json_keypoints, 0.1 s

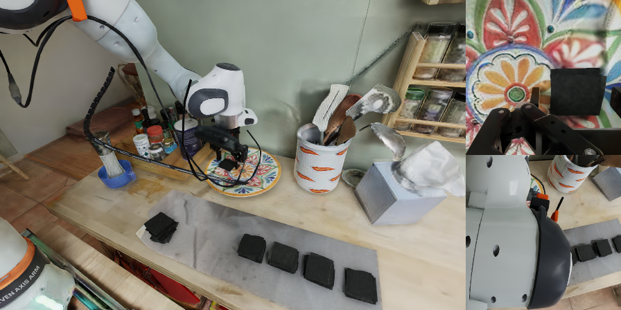R 572 -167 20, 0 10 -99, 6 99 10, 76. Camera 34 -536 524, 68 44 -58, 49 -87 -7
{"arm": {"points": [572.8, -179.1, 139.0, 569.3, -214.3, 14.6, 575.6, -118.9, 24.6]}}

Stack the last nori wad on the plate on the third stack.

{"arm": {"points": [572.8, -179.1, 139.1, 569.4, -212.4, 15.0, 575.4, -120.8, 24.6]}}
